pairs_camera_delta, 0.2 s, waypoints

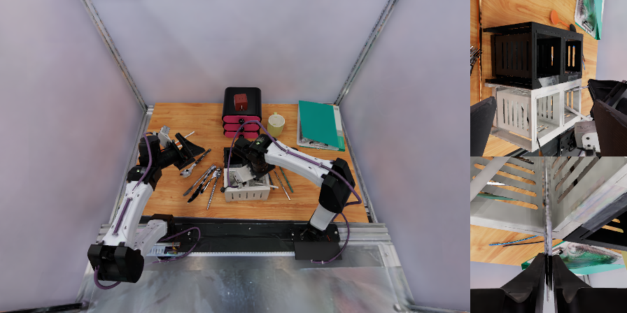R 140 44 889, 17 33 93, -53 -76 37, 5. L -153 -9 837, 60 -38 71, 57 -43 -70, 84. Camera 943, -2 -52 -86

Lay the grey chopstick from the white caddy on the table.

R: position x=+0 y=+0 z=+0 rotation rx=+0.0 ry=+0.2 rz=-0.1 grip=-5 | L: position x=+0 y=+0 z=+0
